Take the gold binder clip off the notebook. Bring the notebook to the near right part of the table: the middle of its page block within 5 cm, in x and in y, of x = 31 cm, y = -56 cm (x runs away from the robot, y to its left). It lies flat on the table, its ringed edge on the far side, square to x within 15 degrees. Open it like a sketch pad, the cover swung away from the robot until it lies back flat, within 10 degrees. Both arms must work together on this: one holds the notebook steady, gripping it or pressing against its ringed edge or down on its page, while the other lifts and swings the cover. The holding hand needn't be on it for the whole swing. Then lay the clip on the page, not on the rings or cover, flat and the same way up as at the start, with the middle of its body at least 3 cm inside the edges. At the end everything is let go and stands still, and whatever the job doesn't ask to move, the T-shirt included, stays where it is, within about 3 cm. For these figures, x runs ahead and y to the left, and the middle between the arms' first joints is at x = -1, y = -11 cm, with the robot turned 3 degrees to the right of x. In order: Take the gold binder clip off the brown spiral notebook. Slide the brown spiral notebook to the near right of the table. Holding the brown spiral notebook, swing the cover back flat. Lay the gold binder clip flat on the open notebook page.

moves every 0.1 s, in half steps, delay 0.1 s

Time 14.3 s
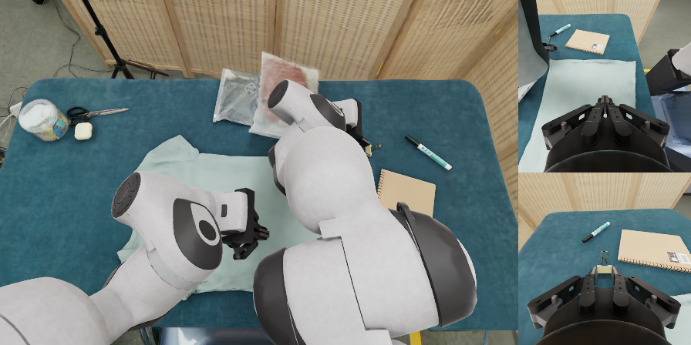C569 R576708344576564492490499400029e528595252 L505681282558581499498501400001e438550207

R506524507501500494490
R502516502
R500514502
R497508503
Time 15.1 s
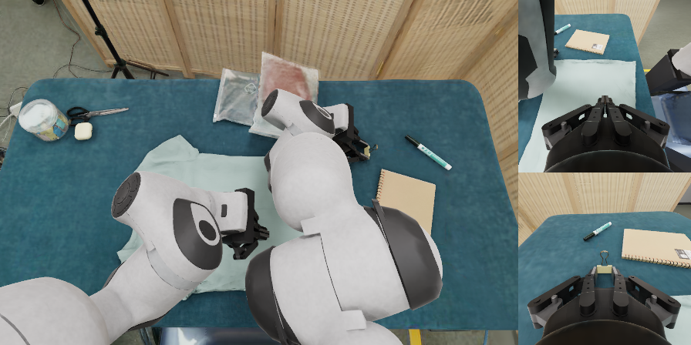C569 R577713345580559492490500400029e526603255 L505681282558581499498501400001e438550207

R498502502500500500523
R498502502500500500523
R498500500500500500515
R498500500500500500507
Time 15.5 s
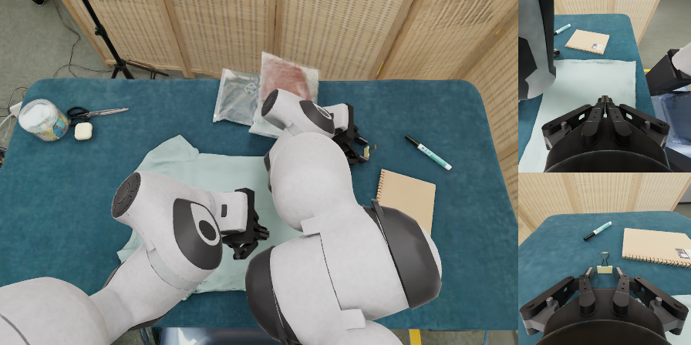C569 R577713346580559492490500400048e526603255 L505681282558581499498501400001e438550207

hold
hold
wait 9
R498476500501500514500
R496452501504500526500
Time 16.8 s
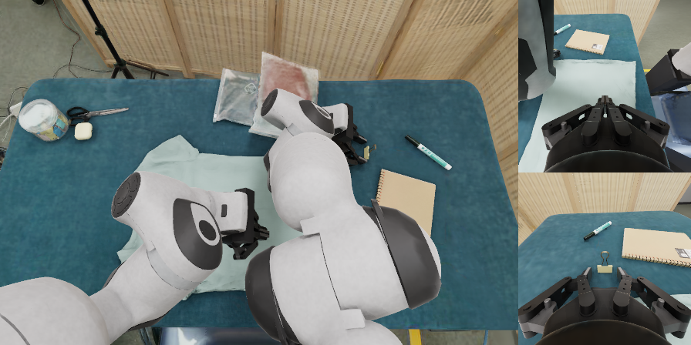C569 R576713346579560492490500400052e527601254 L505681282558581499498501400001e438550207

R502432498502494536500
R504436491498488537500
R504466483491468533500
R510480479485452526500
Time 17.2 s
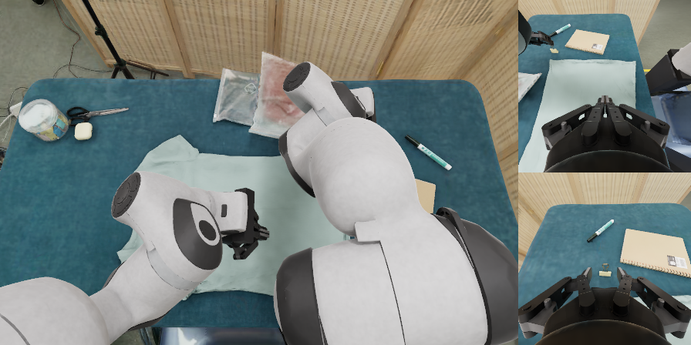C569 R576700346563578497498497400052e535585248 L505681282558581499498501400001e438550207

R517496474484444520506
R521498477481442517506
R520498479483440514507 L523506501
R518500478483440514500 L546512502
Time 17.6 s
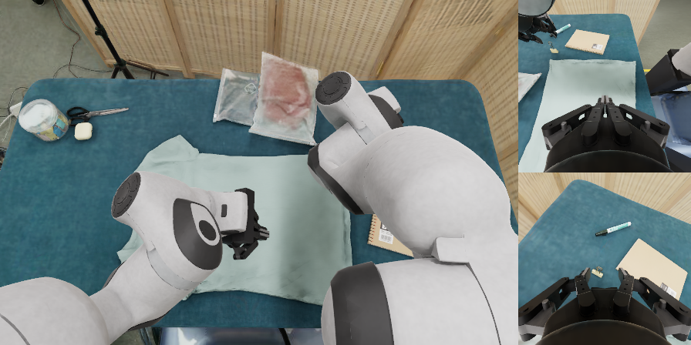C569 R580698341550586509540486410058e545574242 L506681282558581499498501400001e439550208

R517502476483440514505 L580522503
R520502477481440515500 L595526503
R518500478483440514506 L606528505
R515500476483440516500 L608528507
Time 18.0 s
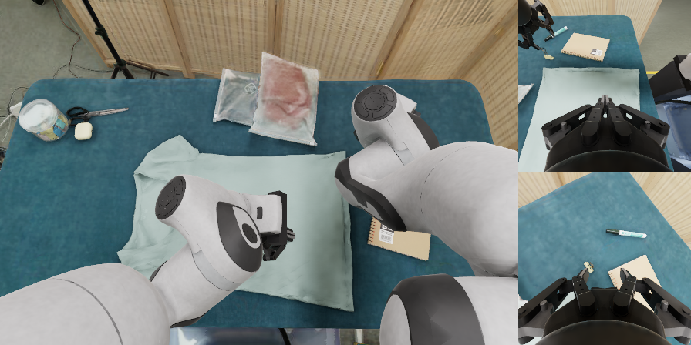C569 R584698337536592516577480440064e555569237 L522686282558581499497500400001e447553215

R513502477481440517500 L610528508
R514504480481440515500 L610528508
R511510483481440515500 L610528508
R508514482481440515500 L610528506
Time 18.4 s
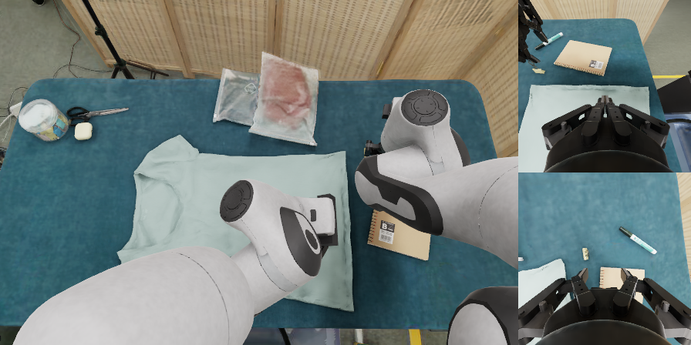C569 R588699332519597515597483483067e566567234 L546692283558581499497500400001e459561224

R506524488481440517505 L610528506
R505530495483442514505 L610530508
R502534498485448514500 L596534507
R500530498486456511500 L586536508
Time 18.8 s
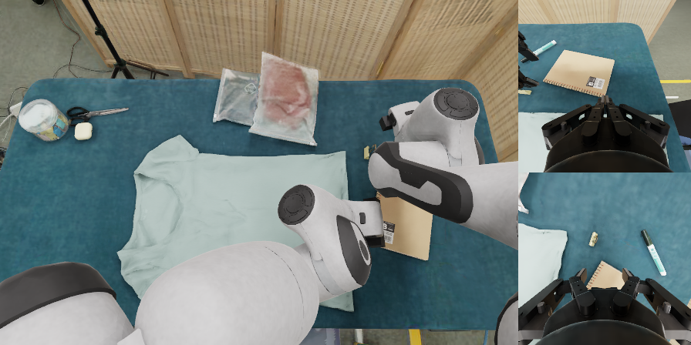C569 R589704329505600506596494529072e575570234 L569698283558581499498500400001e472572230

R500526500492472508500 L557530506
R500526502495484503500 L540524505
R498516502498492500500 L513510503
R498504502 L503502503
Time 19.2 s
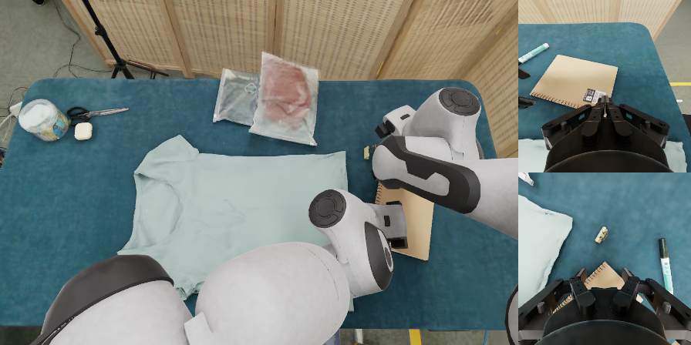C569 R589710329499600500588501547072e580575236 L580705283558581499498500400001e479581232

R500494502 L498496502
hold
hold
hold
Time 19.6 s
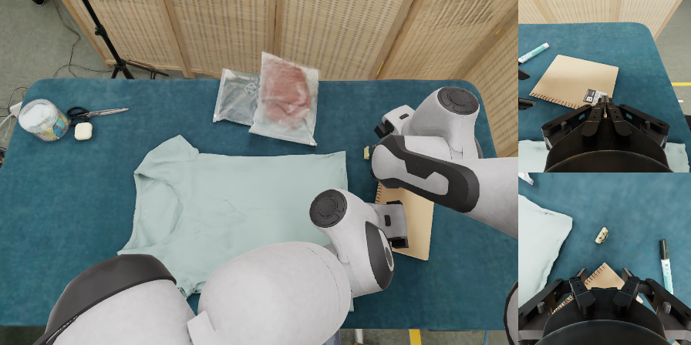C569 R589710329499600500588501547072e581575237 L580705284558581499498501400001e480581233

hold
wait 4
R500514500 L495508507
R498530502 L491518514
R498534502 L492524512
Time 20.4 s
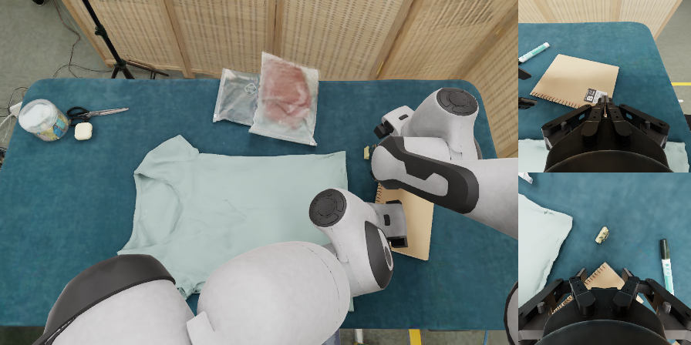C569 R589711329499600500588500547072e581576237 L579705284558581499498501400001e480581233

R501524504 L499522506
R507506494 L506512501
R511502485 L504508501
R510502488 L503508503
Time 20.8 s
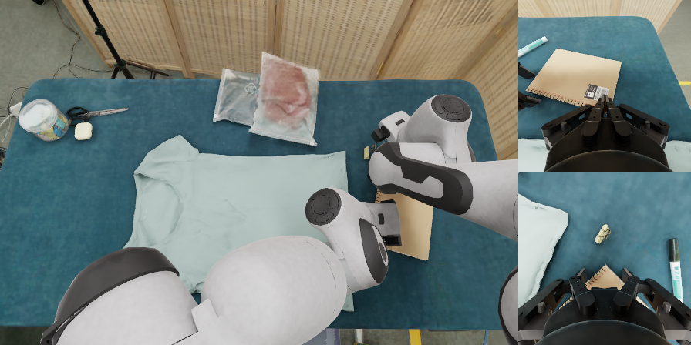C569 R589715328499600500588500547072e582578239 L579709285558582499498500400001e480584235

R503500497 L500508502
L502506502
L502508502
L502510502
